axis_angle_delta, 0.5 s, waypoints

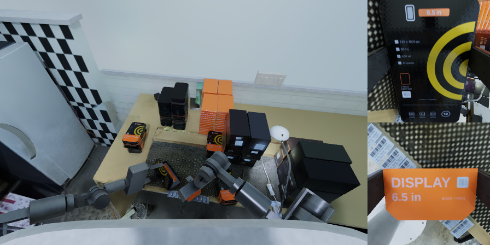R 414 -35 37, 20 14 -97, 57 -82 0, 87. L 514 137 52, 53 -74 -41, 25 -33 91, 84. Base. Camera 61 1 911, 69 0 -73, 0 -100 0

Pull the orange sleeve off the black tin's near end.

right position: 0.0 0.0 0.0; rotation: 0.60 -0.69 0.40 0.4; gripper: 8.5
left position: -0.5 -0.3 0.1; rotation: -0.82 0.29 -0.50 0.2; gripper: 7.3
base: 0.0 0.0 0.0
